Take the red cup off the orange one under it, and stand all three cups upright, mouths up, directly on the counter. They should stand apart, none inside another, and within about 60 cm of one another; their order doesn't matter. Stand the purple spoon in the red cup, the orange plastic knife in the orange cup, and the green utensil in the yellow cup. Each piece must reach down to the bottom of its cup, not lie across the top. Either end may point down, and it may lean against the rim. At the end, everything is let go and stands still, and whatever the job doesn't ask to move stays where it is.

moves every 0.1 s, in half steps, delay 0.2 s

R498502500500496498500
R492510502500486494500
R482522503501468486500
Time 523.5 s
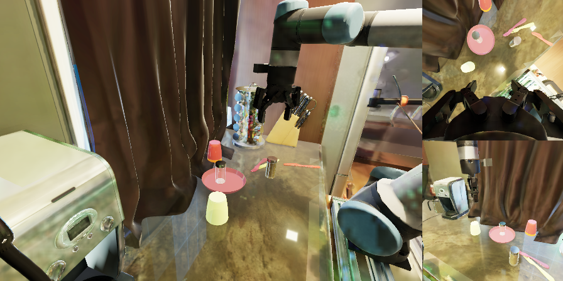C522 R551546401498600502594501533085

R470534504501452480500
R458544504500436472500
R448554499500424468500
R436566495500412462500
R427574486500404458500
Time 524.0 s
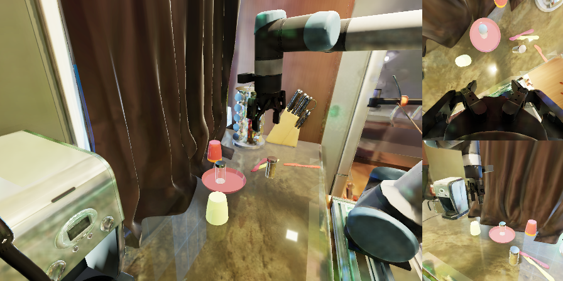C522 R543553402514599505573486567085

R417582477499398454500
R412586465499396452500
R408592453499394450500
R409594441499396448500
R414594433499400446500
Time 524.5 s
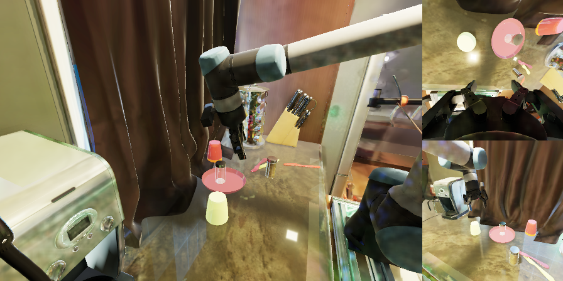C522 R526570397535591523503474596085

R420590426501408448500
R430586424503416452500
R442576427504428458500
R455564435504442464500
R467550448504456472500
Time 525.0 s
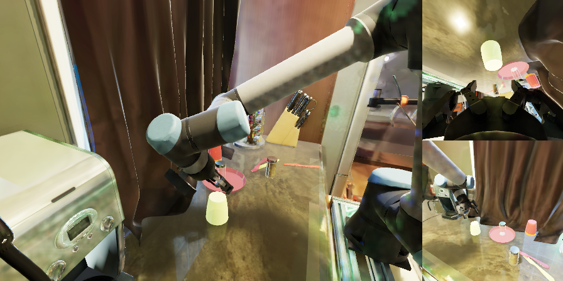C522 R506592380539573556425490565085

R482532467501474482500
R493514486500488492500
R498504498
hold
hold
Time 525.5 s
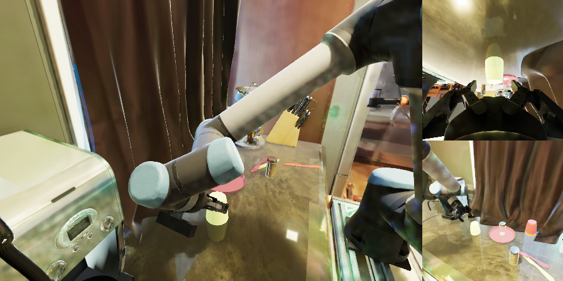C522 R501598373536567565412500548085

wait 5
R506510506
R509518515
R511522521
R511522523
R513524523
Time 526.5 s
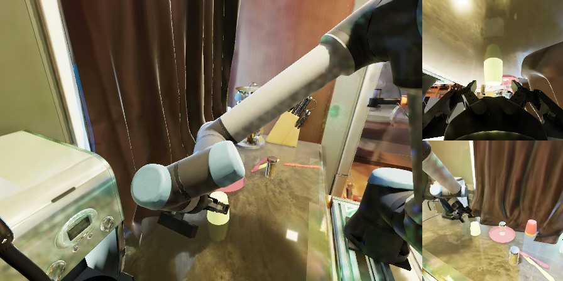C522 R502601375536567565412500548085

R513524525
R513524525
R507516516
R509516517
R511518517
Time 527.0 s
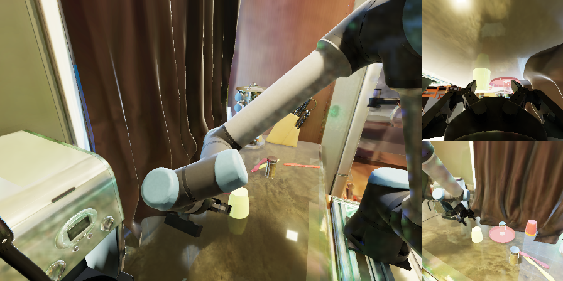C522 R505606380536567565412500548085

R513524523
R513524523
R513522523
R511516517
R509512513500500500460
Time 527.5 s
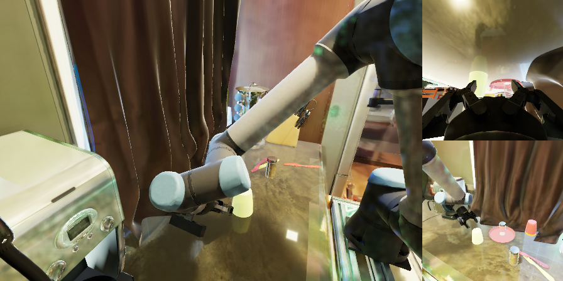C522 R507610384536567565412500548085

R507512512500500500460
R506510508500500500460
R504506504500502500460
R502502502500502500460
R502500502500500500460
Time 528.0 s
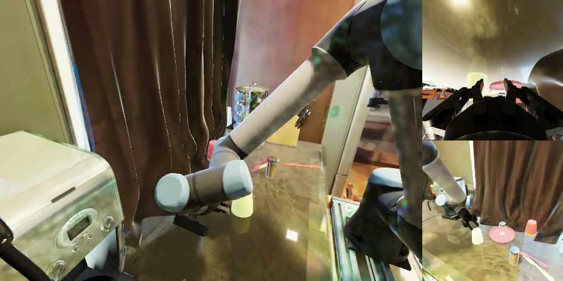C522 R508612386536567565412500548040

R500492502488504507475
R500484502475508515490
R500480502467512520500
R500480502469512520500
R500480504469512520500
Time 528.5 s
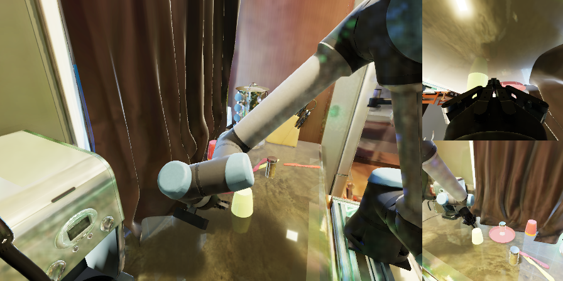C522 R508611386533577555414500552001

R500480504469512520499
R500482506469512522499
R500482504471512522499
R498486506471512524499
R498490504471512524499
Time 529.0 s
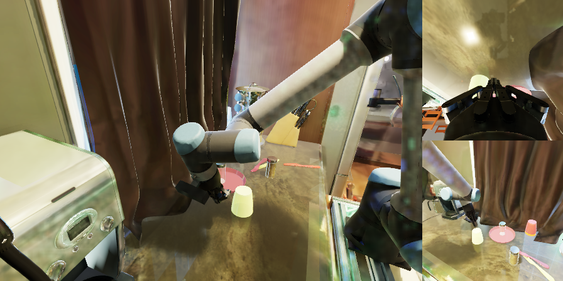C522 R508607387523592531420500560001

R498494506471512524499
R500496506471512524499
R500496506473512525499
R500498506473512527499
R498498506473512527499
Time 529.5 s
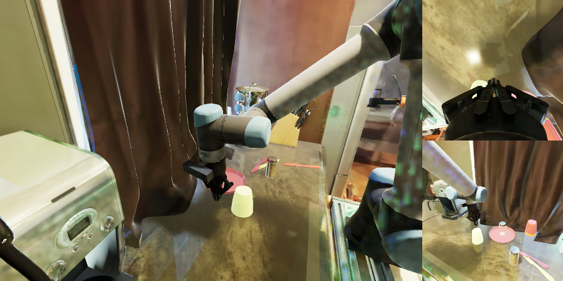C522 R507606388507600507426501567001

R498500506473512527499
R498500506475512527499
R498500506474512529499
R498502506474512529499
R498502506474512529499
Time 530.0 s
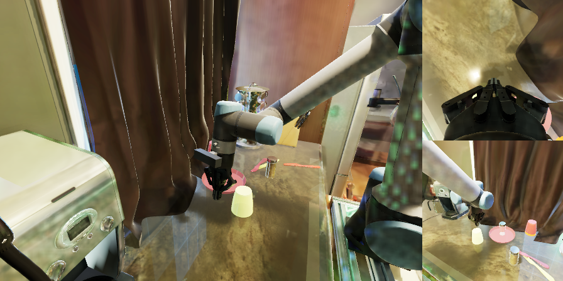C522 R507607390485598486432501573001

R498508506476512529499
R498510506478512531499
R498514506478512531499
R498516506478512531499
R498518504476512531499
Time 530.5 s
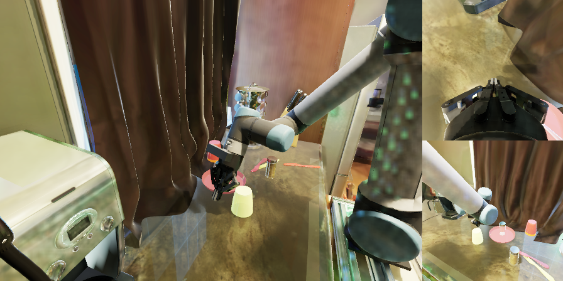C522 R506609391461587470439500579001

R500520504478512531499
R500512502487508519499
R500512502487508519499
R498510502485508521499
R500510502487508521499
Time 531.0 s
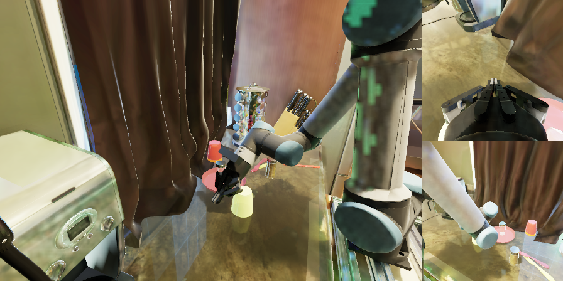C522 R506612392443573463445500584001

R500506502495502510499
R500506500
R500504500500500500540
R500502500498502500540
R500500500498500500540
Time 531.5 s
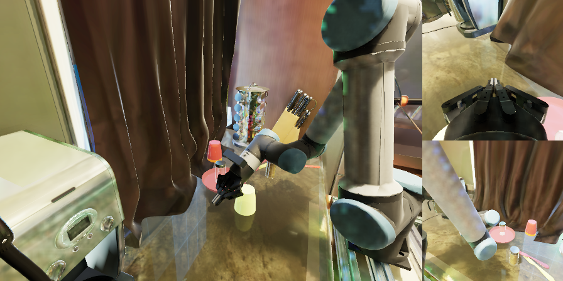C522 R506614392435565461448500585002

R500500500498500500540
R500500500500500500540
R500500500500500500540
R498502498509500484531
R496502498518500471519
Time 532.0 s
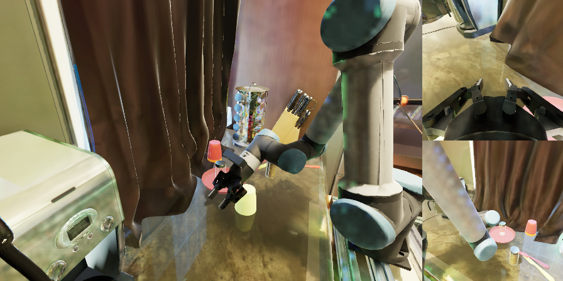C522 R506614392435565460448500585066

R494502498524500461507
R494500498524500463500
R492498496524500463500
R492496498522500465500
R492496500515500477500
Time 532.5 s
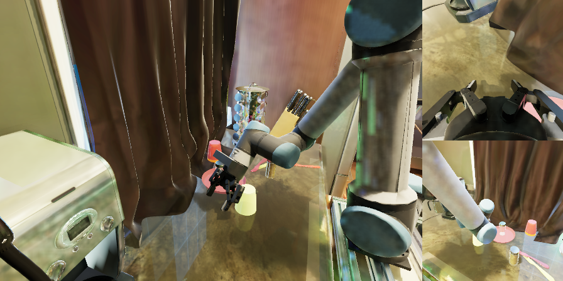C522 R505616391456585473448501586085

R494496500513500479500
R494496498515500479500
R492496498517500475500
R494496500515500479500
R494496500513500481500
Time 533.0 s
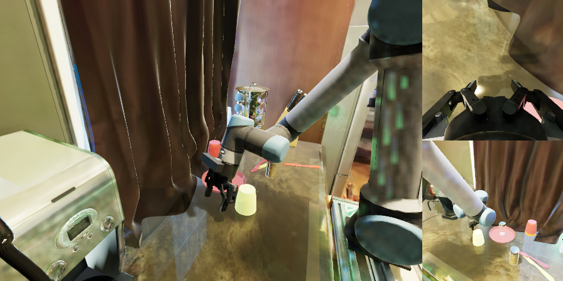C522 R504616391473595483448501586085

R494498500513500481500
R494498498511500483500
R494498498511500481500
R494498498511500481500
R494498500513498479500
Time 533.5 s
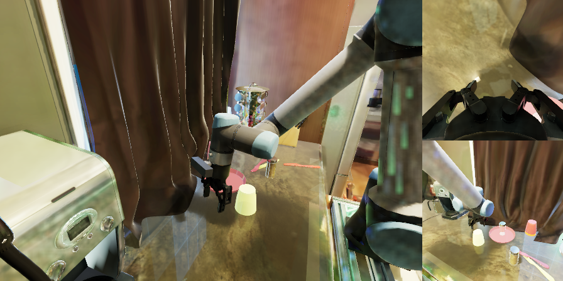C522 R504616390489599493449500586085

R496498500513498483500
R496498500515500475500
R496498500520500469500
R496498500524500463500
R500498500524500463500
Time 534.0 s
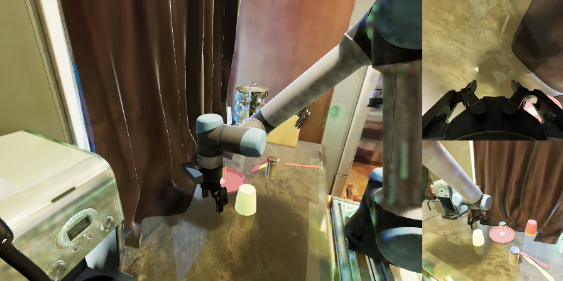C522 R503616390507600503448501586085

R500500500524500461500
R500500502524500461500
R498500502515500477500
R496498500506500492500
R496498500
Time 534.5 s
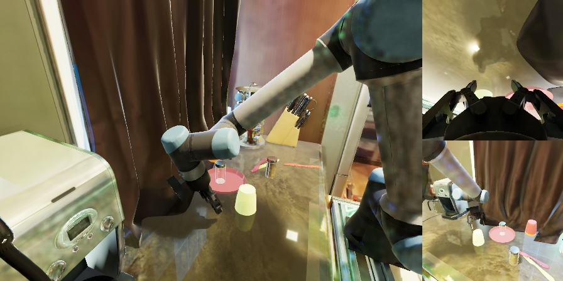C522 R504616391538590523448500586085

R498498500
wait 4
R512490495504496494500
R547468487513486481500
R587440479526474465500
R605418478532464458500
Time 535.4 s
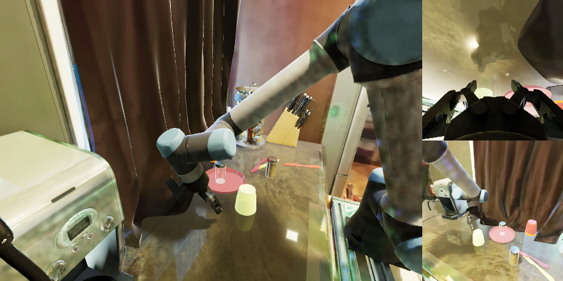C522 R505615390539588525447500585085

R595416481532464460500
R563438489524472471500
R528470496513486487500
R508492498
hold
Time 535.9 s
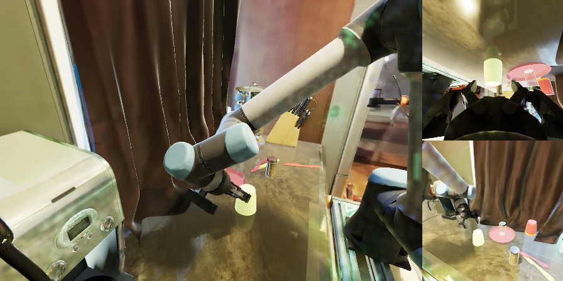C522 R524599386552567554428500569085

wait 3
R508508504
R513518511
R517522517
R515522519
R515522519
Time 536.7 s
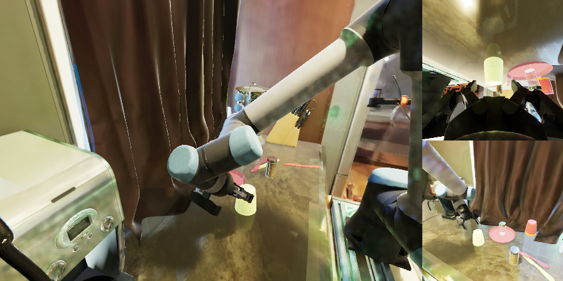C522 R525601387552567554428500569085

R517524519
R517524519
R513518513
R511518513
R513520515
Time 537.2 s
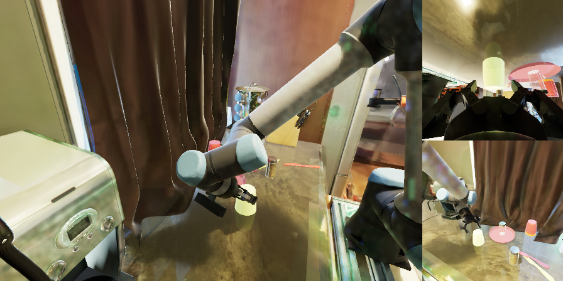C522 R529606391551567554428500569085

R515522517
R515520515
R513518515
R511516515
R509514513
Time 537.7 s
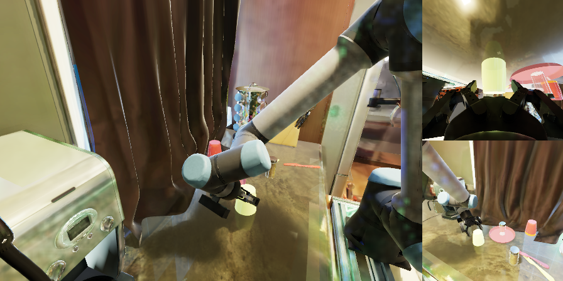C522 R532609394551567554428500569085

R508512508
R508512508500500500460
R508512508500500500460
R510512509500500500460
R506508506498500498460
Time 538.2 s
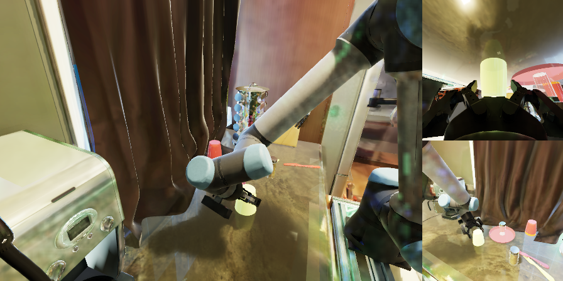C522 R533611396551567554428499569074

R504506502498502498460
R502506500498502498460
R504506500500502498460
R498500498487502509490
R494492496477504519490
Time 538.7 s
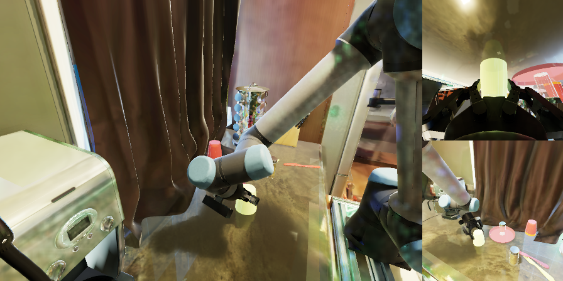C522 R534612397551567554428499569062

R488486493470506528490
R488484495470508528490
R492490498481504519490
R496496500492502508490
hold
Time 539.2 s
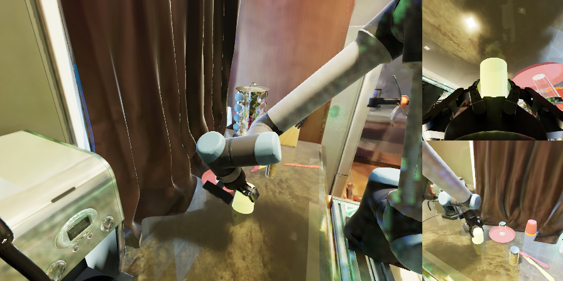C522 R532609396539584537431500572062

hold
hold
R494496500489502509490
R486488497479504521490
R480486495472506529490
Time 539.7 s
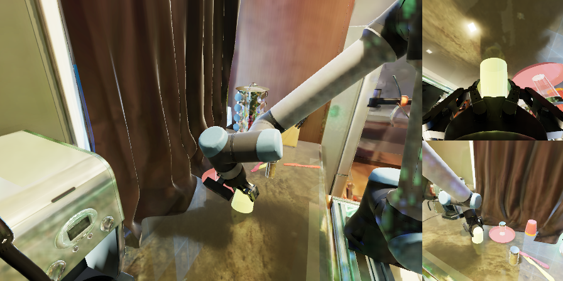C522 R532609396538585536431500572062

R480486493474506531490
R480492493474506531490
R478494493474506531490
R476498493472508531490
R478498493474508531490
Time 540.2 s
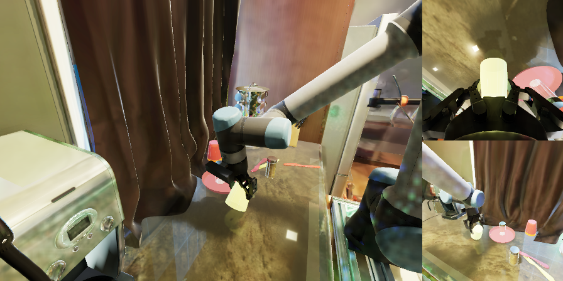C522 R527606394517597515434500575062

R478500493474506531490
R478500493474506531490
R476502493474506533490
R476502493476508533490
R476506493476506533490
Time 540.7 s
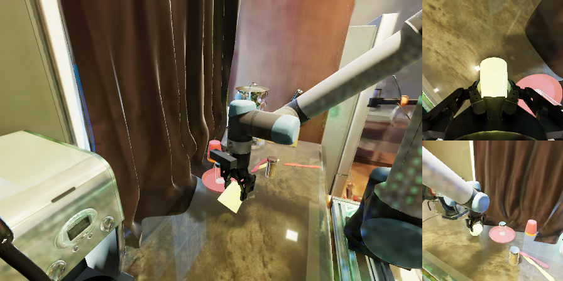C522 R521606392493600493438501579062

R478506495476506533490
R480510495476506533490
R480512495476506533490
R480518493476506533490
R482520493476506533490
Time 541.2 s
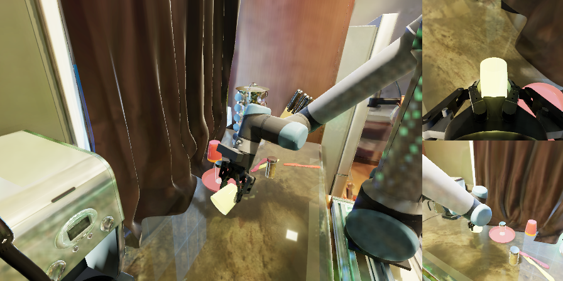C522 R517608391469592478442500581062

R484522495478508531490
R486520497480506529490
R490516497487504521490
R492514498487504521490
R492514498485504523490
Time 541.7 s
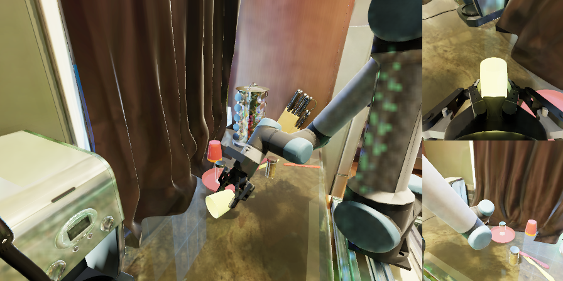C522 R513612390446577465446500584062

R494514498485504523490
R496510498491502512490
R500510500
R500506500500500500523
R500504500500500500523
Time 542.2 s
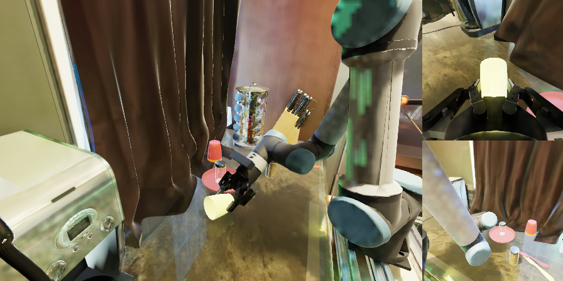C522 R511614389435565460448500585062

R500500500500500500523
R502500500500500500516
hold
hold
R496502500507502484500
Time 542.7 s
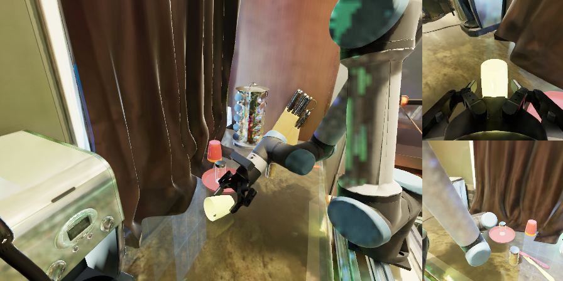C522 R511615389435565461448500585085

R494502498516500471500
R494502498524500461500
R494500498524500463500
R494500498524500463500
R492500498522500465500
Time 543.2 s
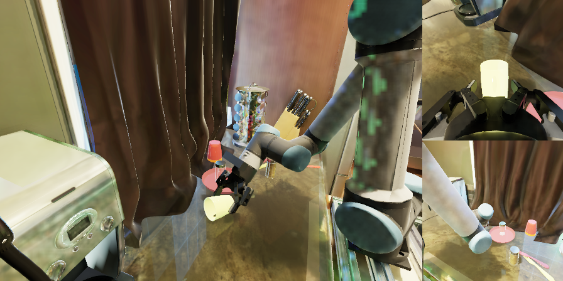C522 R511615388451581470448501585085

R494498500515500475500
R494498500513500479500
R496498500513500479500
R496498498517498475500
R496498498515500477500
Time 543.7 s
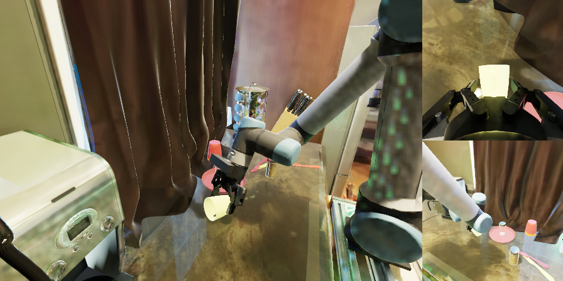C522 R510616388471594481448501586085

R496500498513500479500
R496500500513500479500
R496500500511500481500
R496500500511500481500
R496502498511500481500
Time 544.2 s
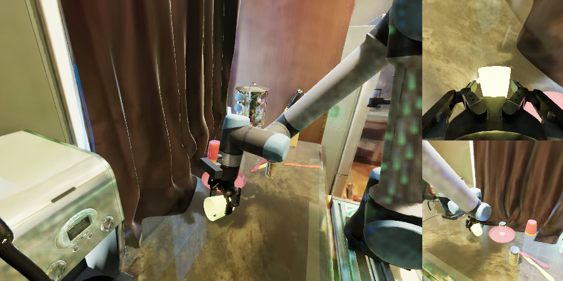C522 R509615388488599492448500586085

R496502498513498479500
R496500498511500483500
R498500500515500475500
R498500500520500469500
R500500502524498461500
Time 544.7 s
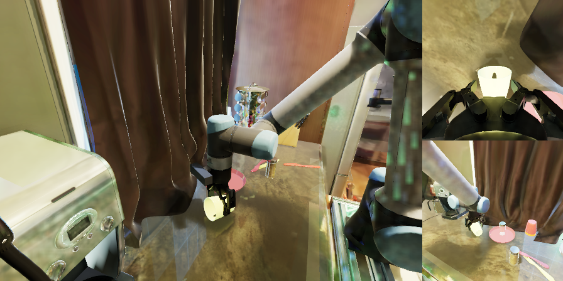C522 R509616387503600501449501586085

R500502502524500461500
R502502502524500461500
R500502502524500461500
R500500502515500477500
R498500500507500490500
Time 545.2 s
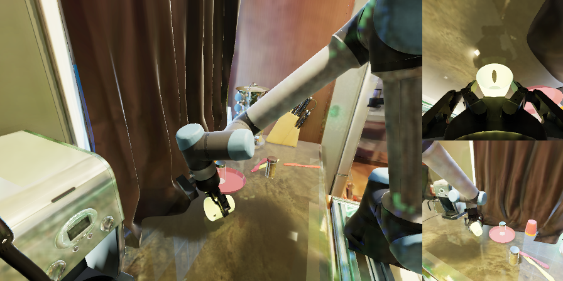C522 R509616387531593518448500586085

hold
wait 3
R496502500
R494504498
R496504498
hold
